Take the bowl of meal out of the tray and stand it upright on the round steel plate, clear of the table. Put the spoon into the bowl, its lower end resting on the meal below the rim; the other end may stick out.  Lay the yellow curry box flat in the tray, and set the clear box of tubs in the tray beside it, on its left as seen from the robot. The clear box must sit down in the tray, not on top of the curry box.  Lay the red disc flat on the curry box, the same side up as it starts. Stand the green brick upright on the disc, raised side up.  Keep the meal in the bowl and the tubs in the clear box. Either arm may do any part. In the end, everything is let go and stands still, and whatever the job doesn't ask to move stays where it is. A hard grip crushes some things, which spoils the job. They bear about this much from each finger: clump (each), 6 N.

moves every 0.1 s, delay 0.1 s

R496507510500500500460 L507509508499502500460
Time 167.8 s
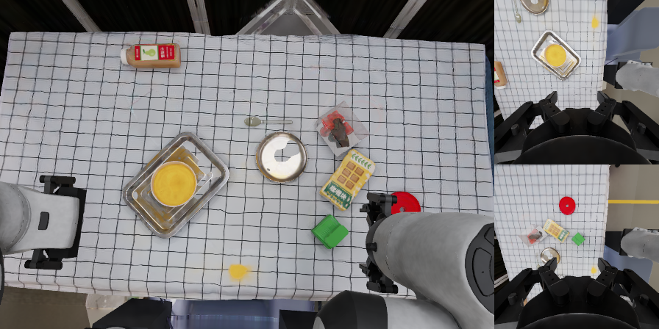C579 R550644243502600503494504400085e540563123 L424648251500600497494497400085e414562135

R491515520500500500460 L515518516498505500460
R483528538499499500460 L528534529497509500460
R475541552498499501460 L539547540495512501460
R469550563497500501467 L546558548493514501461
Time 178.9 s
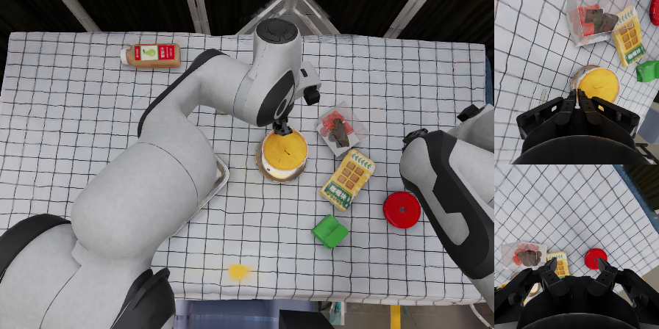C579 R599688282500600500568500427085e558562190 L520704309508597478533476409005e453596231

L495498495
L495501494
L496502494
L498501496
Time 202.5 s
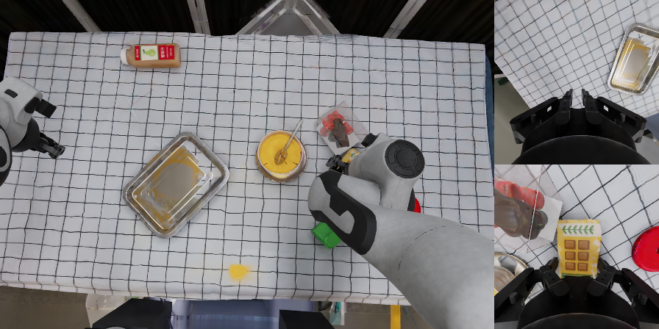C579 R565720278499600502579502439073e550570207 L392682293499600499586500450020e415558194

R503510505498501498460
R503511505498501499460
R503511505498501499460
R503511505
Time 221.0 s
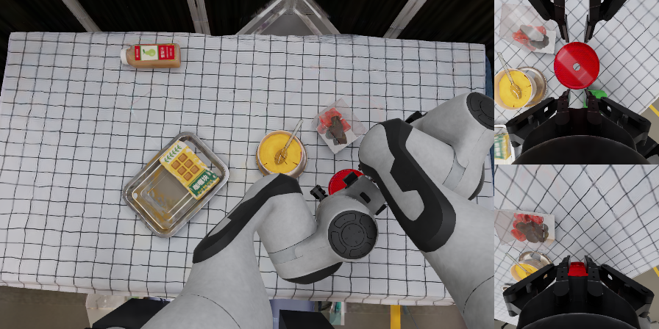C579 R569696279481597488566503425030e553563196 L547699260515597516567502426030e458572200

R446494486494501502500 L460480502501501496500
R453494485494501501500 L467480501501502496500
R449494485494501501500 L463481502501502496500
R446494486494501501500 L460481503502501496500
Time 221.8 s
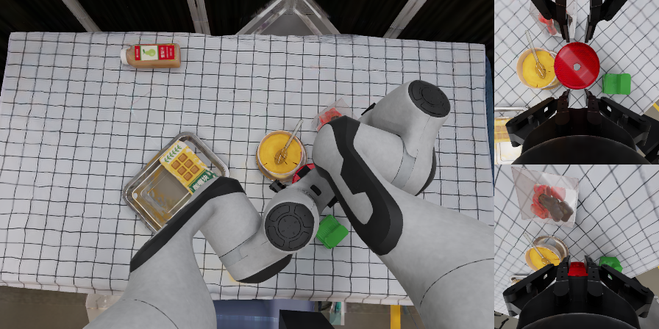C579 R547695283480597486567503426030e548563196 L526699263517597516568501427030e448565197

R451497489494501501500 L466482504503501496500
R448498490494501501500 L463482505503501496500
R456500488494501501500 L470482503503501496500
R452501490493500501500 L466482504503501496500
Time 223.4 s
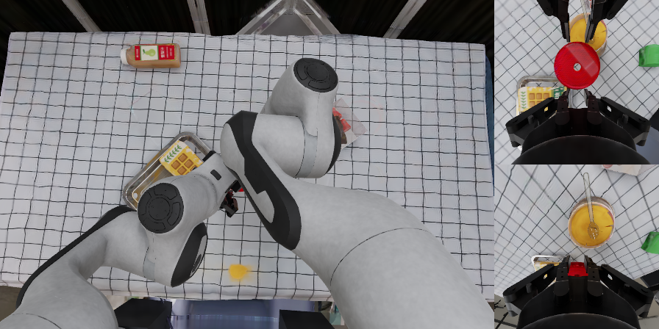C579 R505693291478596485570505428030e539567203 L484698270519597518571499429030e433559192

R451511491492500500500 L466491505504501498500
R459510490493500499500 L473491504504501498500
R455515491493500499500 L469496505504501498500
R453518492493500499500 L467500506505501498500
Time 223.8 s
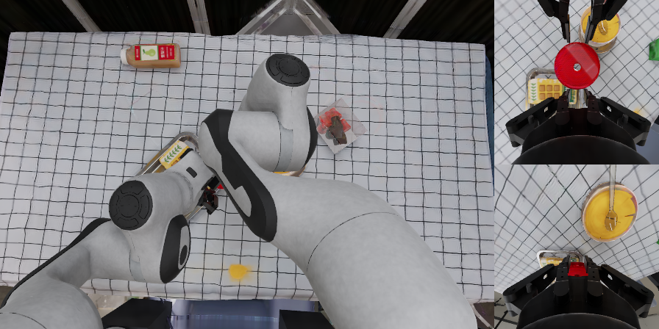C579 R494695292477596484570505429030e536570207 L474699272520596518571498430030e431558191

R460517491493500499500 L474499506505501498500
R459519492494500499500 L473502506504501499500
R461519493494500498500 L476504507504501499500
R463519493495500498500 L478506508503501499500
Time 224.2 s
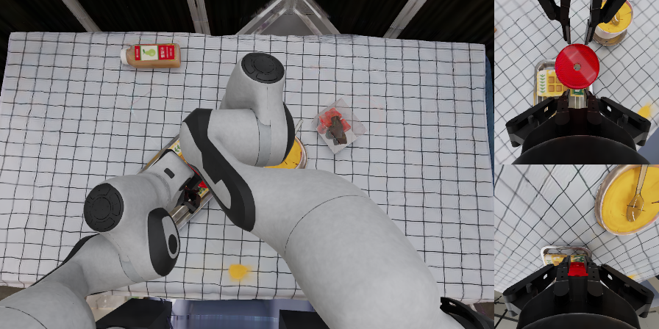C579 R484699294476595481571504429030e533574211 L464702273521596520572499430030e430558192

R471515492495500498500 L486503507503501499500
R475513493496500497500 L490503508
R479512494496500497500 L494502509502501498500
R480511494497500497500 L495502509502501498500
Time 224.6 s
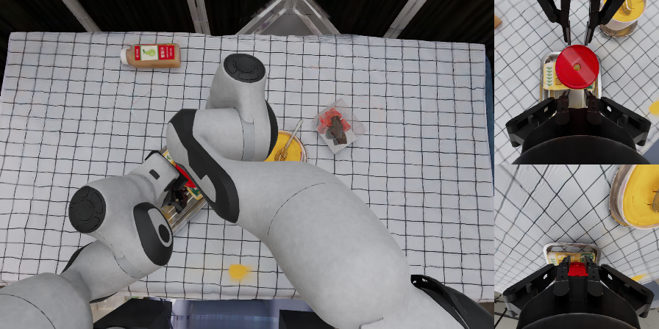C579 R477703294475595480571504430030e531577215 L456705273520596521572500431030e430559195

R481510493497500497500 L496502508502501498500
R483509492497500497500 L499501507502501498500
R486509492497500497500 L501502507502501498500
R487510492497500496500 L502502507
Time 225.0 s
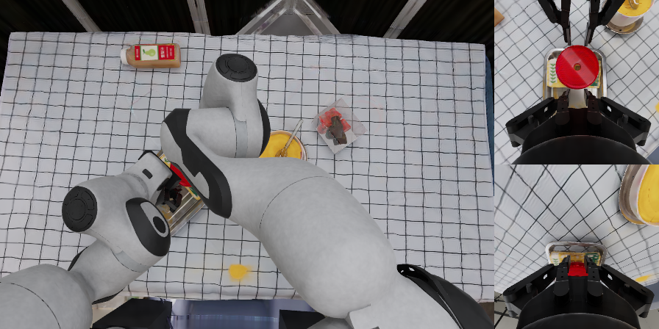C579 R473705295474594479571504430030e529580217 L453707274521595521572500431030e429560197

R488510492497500496500 L503503507
R488510492497500496500 L503503507
R490508492498500496500 L505501507
R492506491498500496500 L507499507
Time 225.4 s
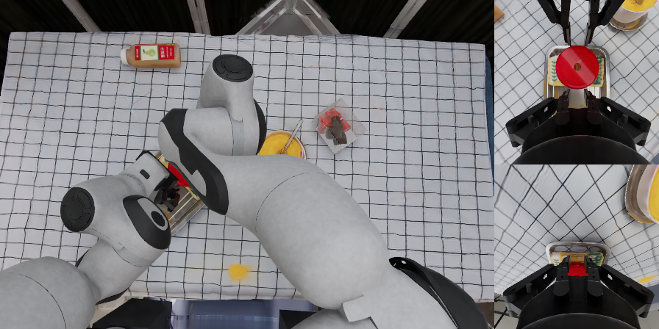C579 R472707295474594478571503430030e529581218 L451708274520595522573500431030e430561199

R493504491498500496500 L508497506
R494502491498500496500 L509495506502502498500
R494502490498500496500 L509495506502502498500
R494502490498500496500 L509495505502501498500
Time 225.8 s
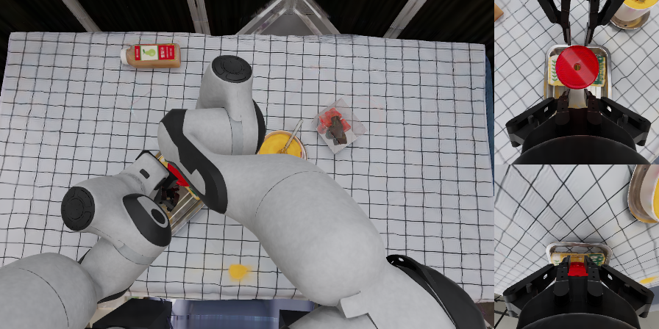C579 R471708296474594479571504429030e528582219 L451709275520596522572500431030e430561200

R494502490498500496500 L509495505
R494502490498499496500 L509495505
R494502490498499496500 L509495505501502498500
R494502490498499496500 L509495505501502498500
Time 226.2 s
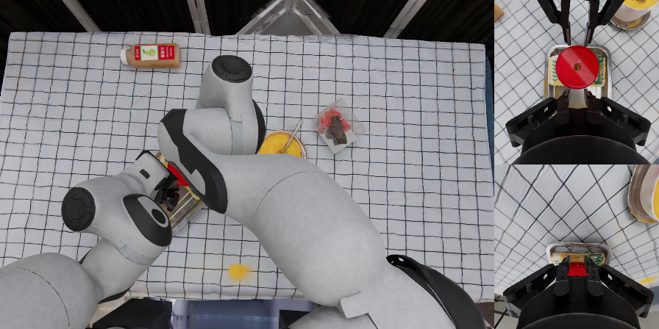C579 R471708296474594479571504429030e528582219 L451709275520595522572501431030e430561200

R494505489498500496500 L509497505501502498500
R494508489498500496500 L509500504501502498500
R494511489498500496500 L509502504501502498500
R494514488498499496500 L509504504501501498500
R493515488498499496500 L509504504502501498500
R493515488498499496500 L509504504502501498500
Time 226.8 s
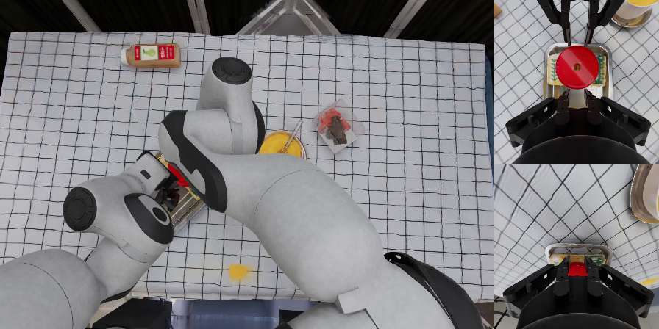C579 R471710295474594479571504429030e528583220 L451711274520596522572500431030e430562202

R494514489498499496500 L509504505502502497500
R494514490498499496500 L509504505501502497500
R494510491498499496500 L509501506501502497500
R494507491498499496500 L510499506501501497500
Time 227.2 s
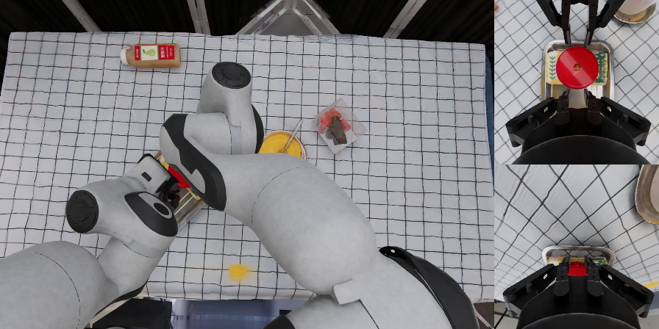C579 R471714295474594478570503429030e528584221 L450714274520596521572501431030e431563204

R498504495498499496500 L507496503502501497500
R502503498498499496500 L503495499502501497500
R506503502498499496500 L499495495502502498500
R509502506498499496500 L496495491
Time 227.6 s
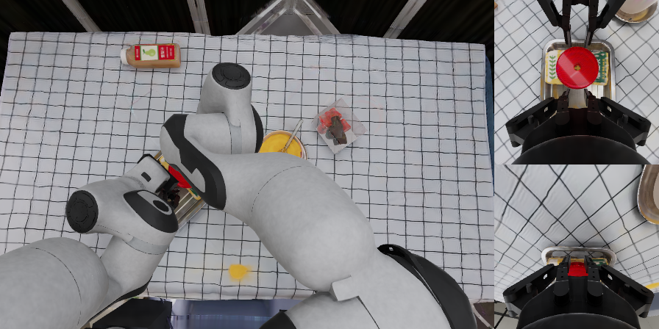C579 R471714295474594478570503429030e528585222 L450714274520595522573501431030e431564205

R512496509499499496500 L494490487
R515489511499499496500 L494484484
R520474510499496496540 L488470484500502499500
R524461507500493496540 L482458483499502499500
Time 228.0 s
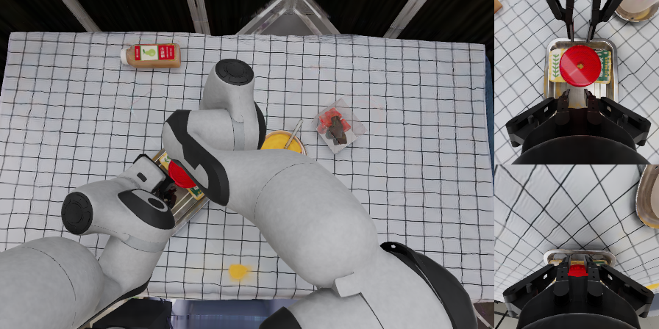C579 R473713298474594478570503429033e529585222 L447712274519595523572502431030e429562202

R537458506502487495540 L462453483496501500500
R548459504503482495540 L445454479494500501500
R556468503505478494533 L431457476492500502500
R560476502505475494524 L424460474491499503500
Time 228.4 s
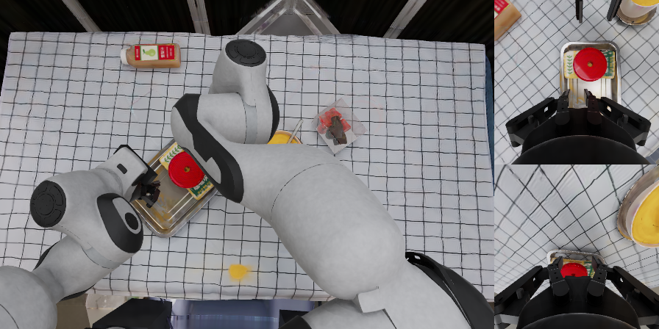C579 R483703302477595479579505439070e533581220 L434701277517596521571503430030e423557191

R563482501506474495515 L425463474490500504500
R565485500506473495506 L428465475490500505500
R566485499506472496500 L430471478490500505500
R567484499506472496500 L431475482491500505500
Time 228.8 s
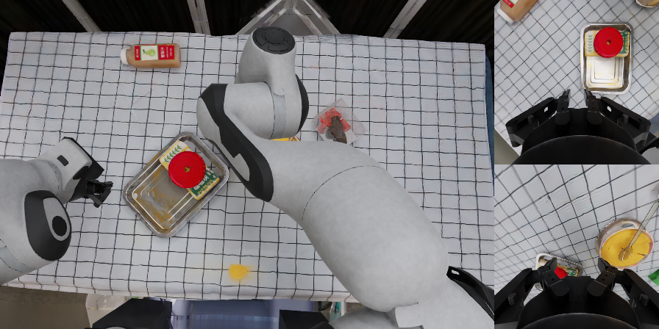C579 R500700306483597482592509462085e538578217 L409690275510598514572502430030e417555180

R567485499506472496500 L430481486490500505500
R566485499506472497500 L429485488490500505500
R565488499506472497500 L432487489490501505500
R564491500506472498500 L436490491490501505500
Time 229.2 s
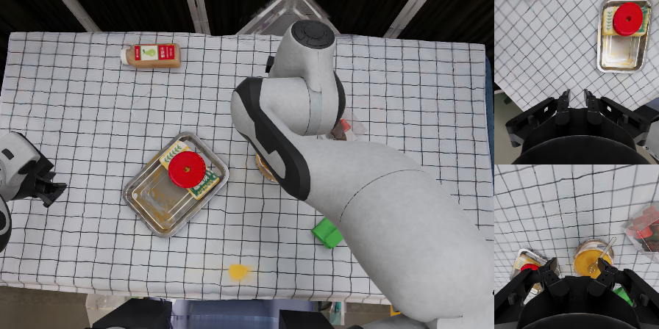C579 R516697308486598484598512485085e543577216 L389685274504600509573503431030e415555177

R563493500506472499500 L450495492491502503500
R562495502507472499500 L463498493492503502500
R562496503507472500500 L481502493493503500500
R561497503507472500500 L494503492494503499500
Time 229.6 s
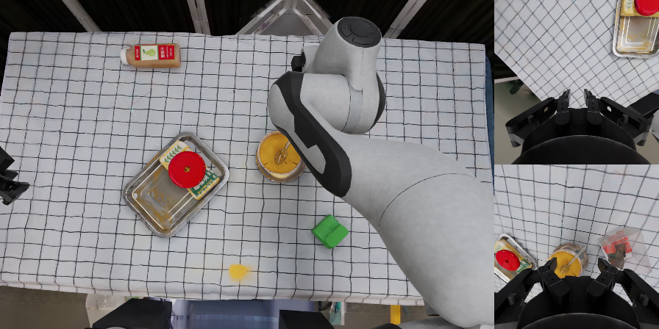C579 R534697310487598487598515513085e549576214 L372682274499600504573504432030e412555180

R560497504506472501500 L502503491495503498500
R558498505505472501500 L504502490496503498500
R551501505505474502500 L504501490496503498500
R544504507504476502500 L504501490496503498500
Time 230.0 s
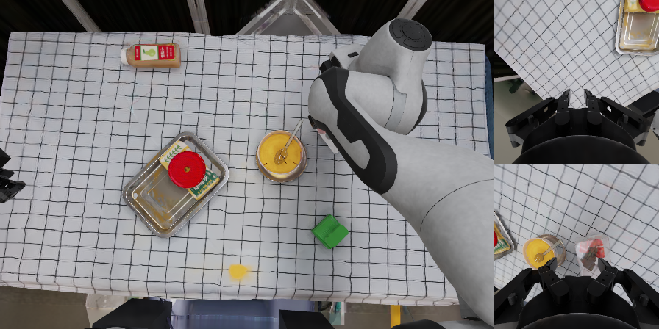C579 R554696312486599491589517543085e557576213 L371682274499600502573502432030e411555182

R529510507502483500500 L504500492497502499500
R518515507501490499500 L502500494
R507512506500494498500 L502499497
R503508505500496497500 L501499498
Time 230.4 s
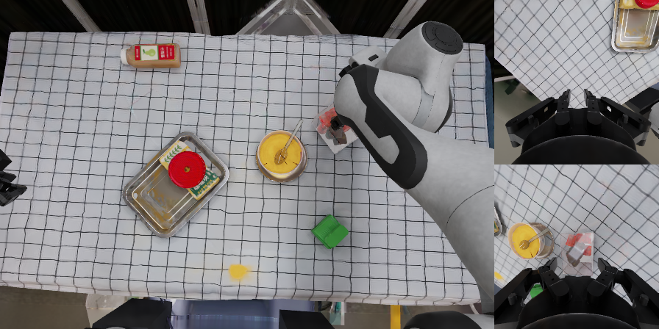C579 R562699312484598492583518553085e561578214 L371683272500600499572500430030e411555182

R502503504500497497500 L501498499
R503500504500498497500 L501498499
R504499503500498497500 L501498499
R505499503500499497500 L501498499
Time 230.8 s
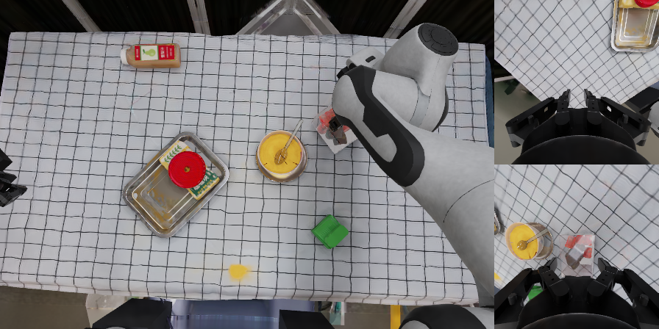C579 R561700313484598492582518555085e561579215 L371683272500600499572499430030e411555182

R504499502 L501498499
R502500501
hold
hold
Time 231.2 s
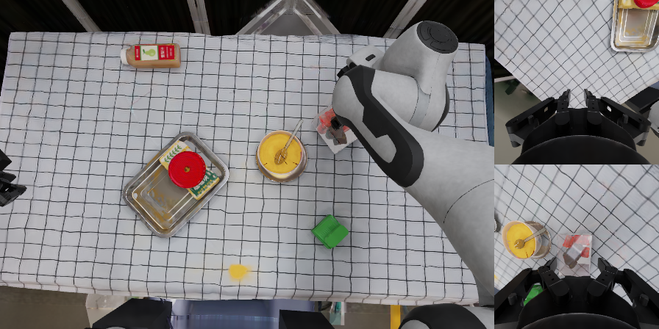C579 R562700314486599492581516556085e561579215 L371682272500600499572500430030e412555181

L501501498
L501502498
L501502498
L501501499
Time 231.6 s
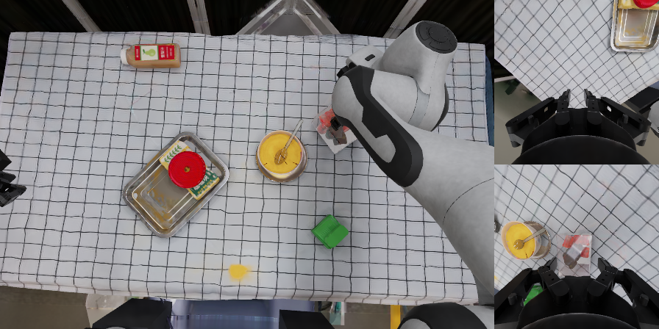C579 R562700314487599492582516556085e561579215 L371682272500600499571499430030e412555181

hold
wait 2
R496504499
R493508500499499500500
R493513500
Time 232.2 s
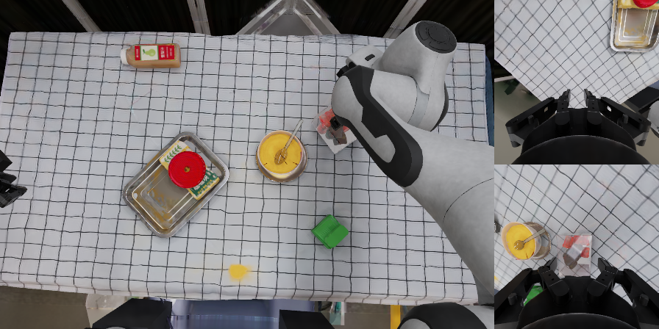C579 R562700314487599491582516555085e561579215 L372682271500600499572499430030e412555181

R495517500
R496513500
R497509501
R495505501
